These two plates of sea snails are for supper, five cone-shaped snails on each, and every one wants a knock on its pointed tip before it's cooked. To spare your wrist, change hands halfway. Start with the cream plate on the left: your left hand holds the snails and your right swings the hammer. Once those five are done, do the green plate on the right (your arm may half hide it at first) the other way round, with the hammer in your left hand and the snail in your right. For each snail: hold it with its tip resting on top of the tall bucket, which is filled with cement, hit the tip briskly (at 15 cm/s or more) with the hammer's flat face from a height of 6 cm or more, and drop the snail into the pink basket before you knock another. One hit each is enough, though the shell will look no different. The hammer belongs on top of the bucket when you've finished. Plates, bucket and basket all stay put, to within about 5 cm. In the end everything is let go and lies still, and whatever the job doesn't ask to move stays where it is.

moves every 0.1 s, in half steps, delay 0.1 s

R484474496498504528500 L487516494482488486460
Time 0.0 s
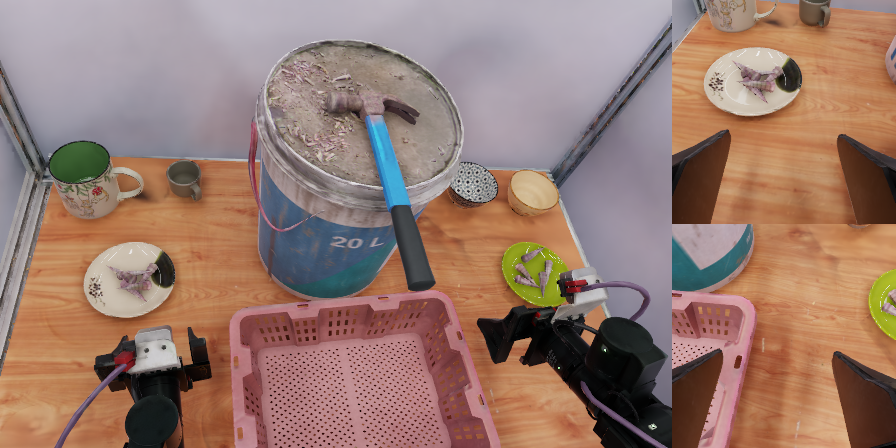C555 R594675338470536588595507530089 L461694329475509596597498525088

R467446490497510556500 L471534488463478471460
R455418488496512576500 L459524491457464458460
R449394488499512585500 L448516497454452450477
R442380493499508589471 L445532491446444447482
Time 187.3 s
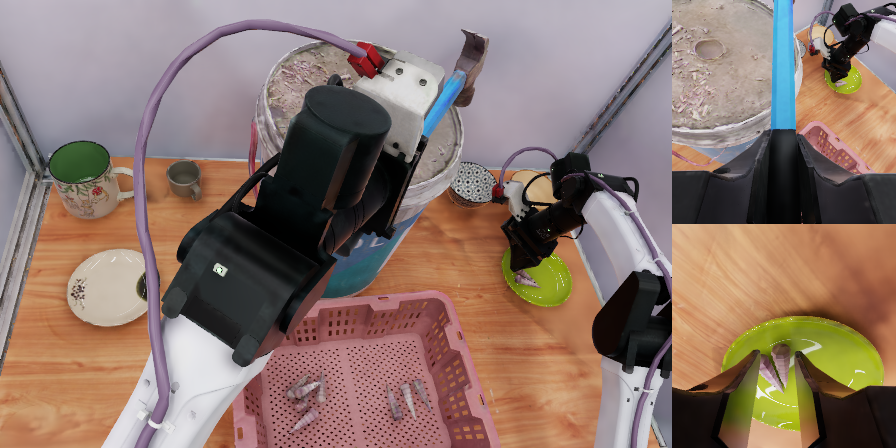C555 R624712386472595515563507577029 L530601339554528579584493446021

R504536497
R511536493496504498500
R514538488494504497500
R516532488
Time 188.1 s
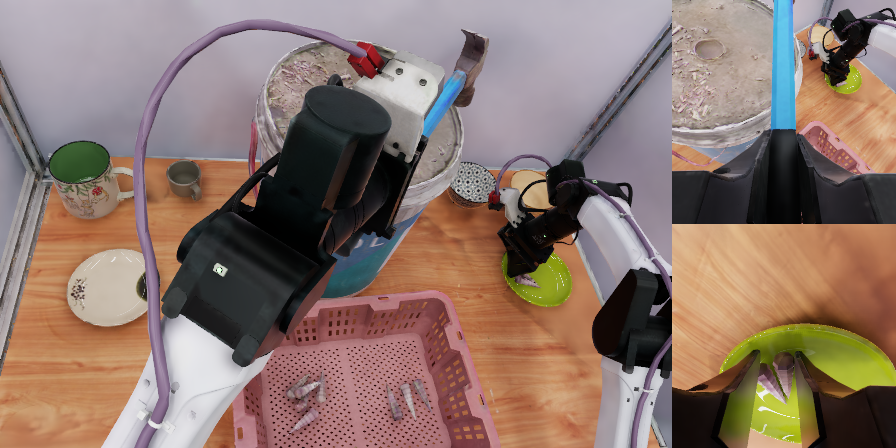C555 R624716384472595513563509577029 L530601339554528579584493446021

R512512500502502498489
R510512499502502498489
R508510499500502498492
R507510495
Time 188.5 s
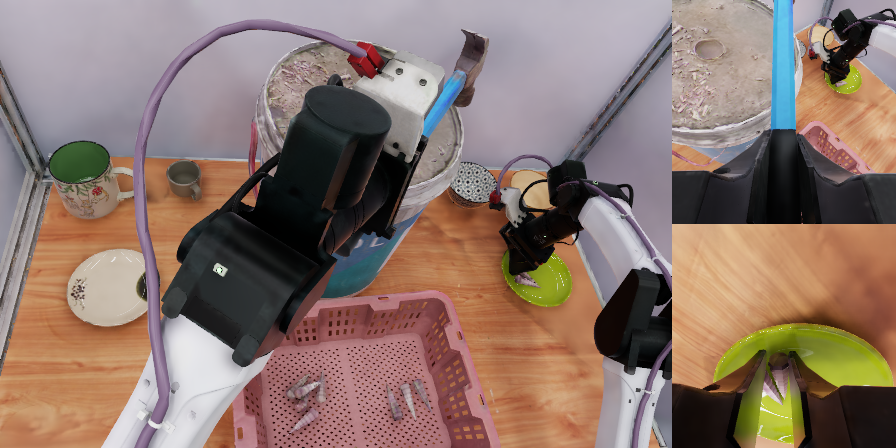C555 R625717385472595515564507577019 L530601339554528579584493446021

R505510495
R505510495
R505510495496502499482
R505510495496502499482
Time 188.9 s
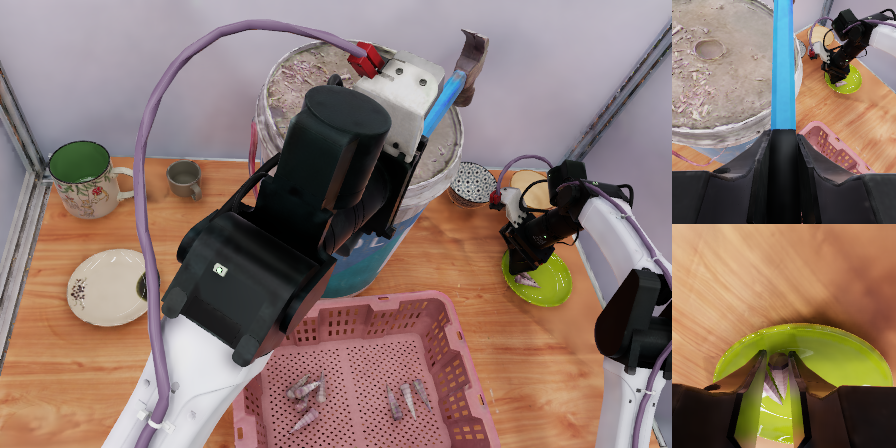C555 R625717385472595515564506577017 L530601339554528579584493446021

R503508492496502499487
R503508494496500499487
R501508494496500499487
R501508494
R501508494
R501508494
R501508494
R501508494
R501508496
R501508496
R501508496
R501506496
R501506496
R501506496
R501506496
R500506498
R501506496
R501506496
R500506498
R500496500500500500490 L488494515504496499490
R502486502502500500490 L474488531508490497490
R502464502 L465488540509488495490
R500442502 L456486545509486495490
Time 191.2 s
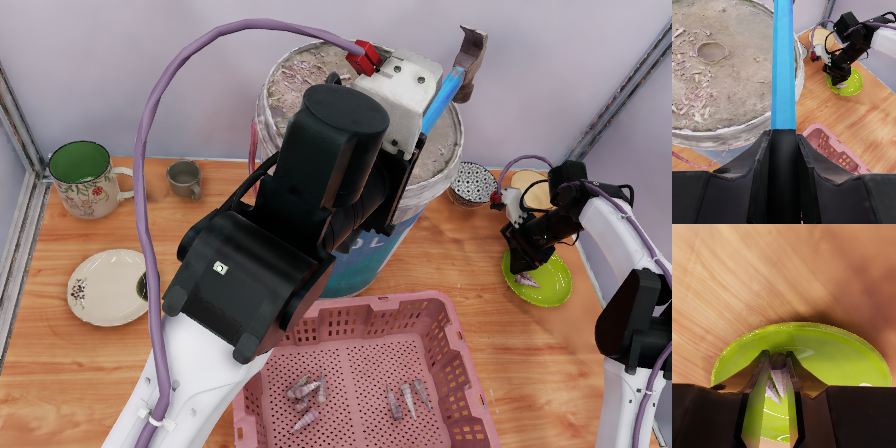C555 R625717385473595515564506577014 L529601340553527581585493447021

R500398502510514499490 L457490541508486497490
R497354512520526499490 L461494537506488499490
R493306525538548499490 L477498525504492499490
R493260537557564499490 L486500514
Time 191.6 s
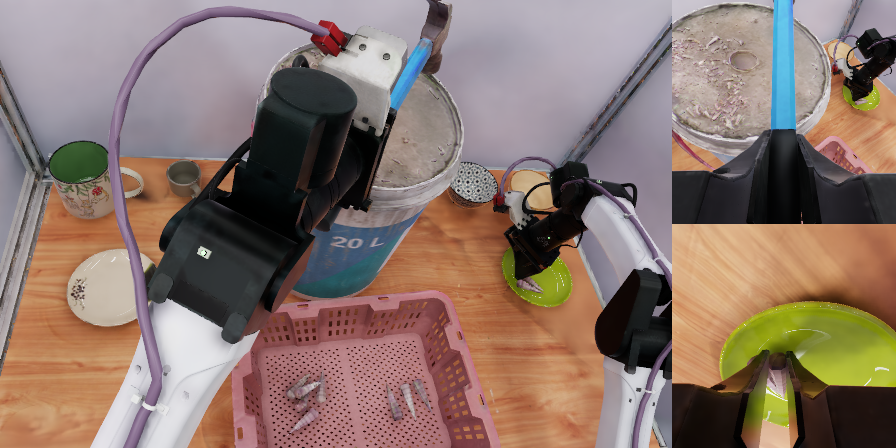C555 R627715381475596510569510571014 L522600347547524585588493454021

R490236545572572503490 L495502509
R486240547580576506490 L499502504
R480264544579574512490
R476286543579572516490
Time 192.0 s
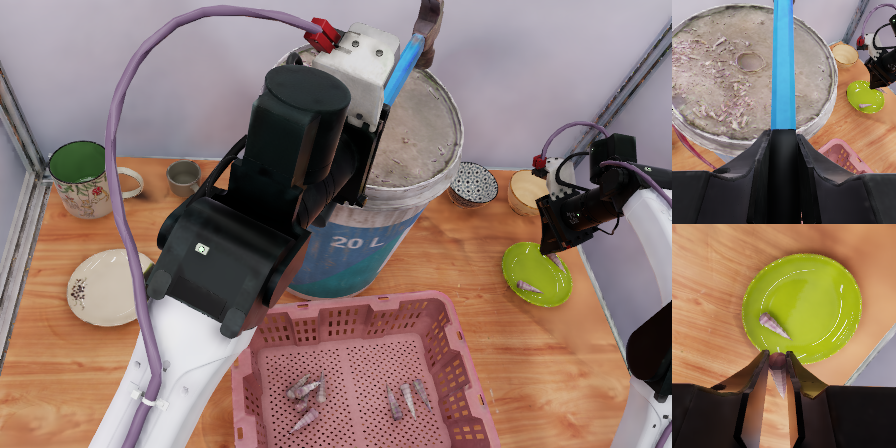C555 R629688382486592536589497545014 L521600348546523586589493455021

R467296538578566522490
R457292537581562526490
R449280534589556531490
R448272532592554534490
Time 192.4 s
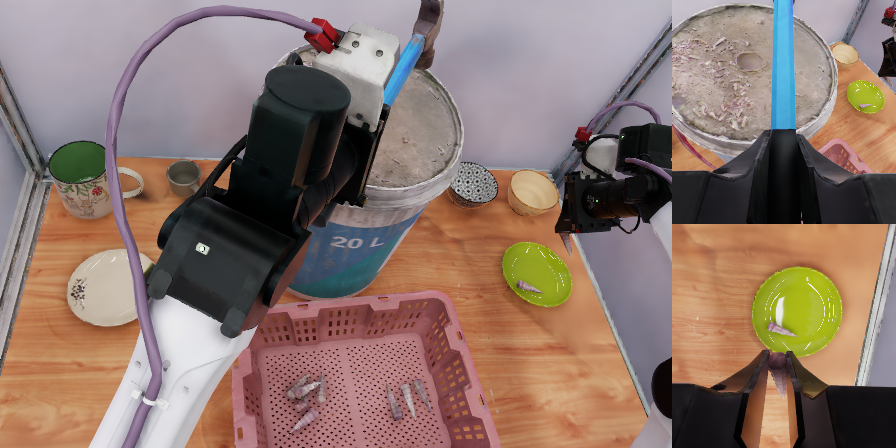C555 R627671382497582557599496512014 L521600348546523586589493455021

R442268527594550540490 L498498502
R438266526595548544490 L498496502
R432270524594542552490 L498496502
R429272517592538556490
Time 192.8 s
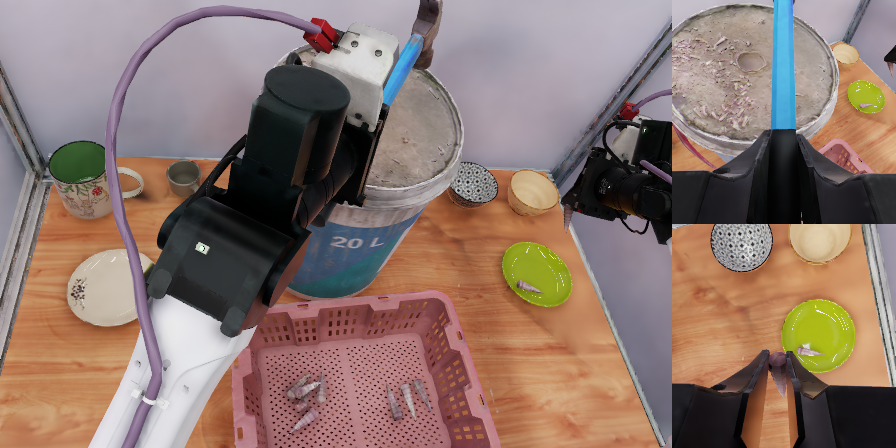C555 R621653383504563577599509487014 L521601348545523586589493455021

R424272515591534562490
R418268510590530566490
R407272504589524574490
R401274500587518578490
